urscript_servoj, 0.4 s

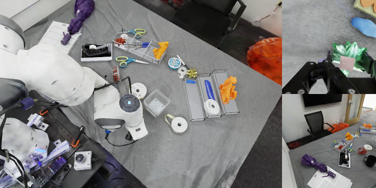R joints -40 23 -1 -142 4 166 25, 353 -314 45, 2 0 -100, 94 33 1, 54. Camera 166 -514 985, 35 29 -89, 64 -77 0
servoj([-0.7055, 0.3944, -0.0125, -2.4755, 0.0675, 2.8905, 0.4351])
rq_move(98)

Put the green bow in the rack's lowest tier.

servoj([-0.6021, 0.2201, -0.0428, -2.3060, -0.0381, 2.6037, 0.5001])
rq_move(213)
